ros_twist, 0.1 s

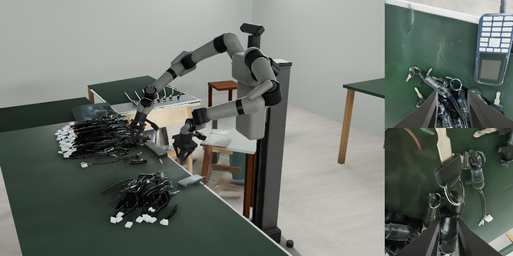R 549 -185 85, 42 20 -88, 38 85 37, 18. L 420 190 114, 11 -24 -97, -33 91 -26, 32. Camera 931 1691 829, -33 -88 -34, -94 35 0

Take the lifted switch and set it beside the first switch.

right_twist: {linear: {x: -0.038, y: 0.103, z: 0.021}, angular: {x: 0.50, y: 0.02, z: 0.37}}
right_gripper: {position: 0.005}
left_twist: {linear: {x: 0.047, y: -0.079, z: 0.007}, angular: {x: -0.60, y: -0.20, z: 0.01}}
left_gripper: {position: 0.032}
